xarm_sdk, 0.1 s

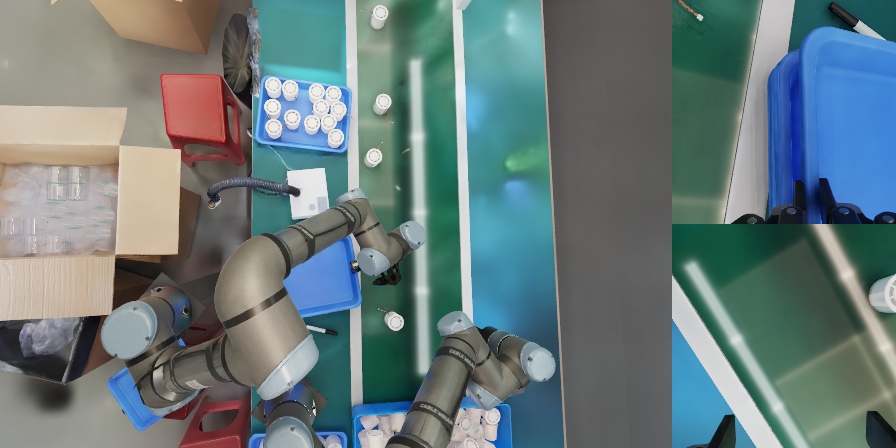R 506 -529 216, 0 0 -100, -17 99 0, 87. L 442 -153 105, -49 6 -87, -68 60 42, 13. Camera 377 51 1242, 12 -5 -99, 62 -78 12
right.set_servo_cartesian([506.4, -528.7, 215.9, 179.9, 0.0, -170.5])
right.set_gripper_position(847)
left.set_servo_cartesian([441.9, -152.7, 104.6, 154.1, -15.1, -124.6])
left.set_gripper_position(125)

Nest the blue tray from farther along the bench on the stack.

right.set_servo_cartesian([506.4, -528.6, 215.9, 179.9, 0.0, -170.5])
right.set_gripper_position(846)
left.set_servo_cartesian([442.1, -152.8, 88.2, 153.9, -14.9, -124.3])
left.set_gripper_position(3)
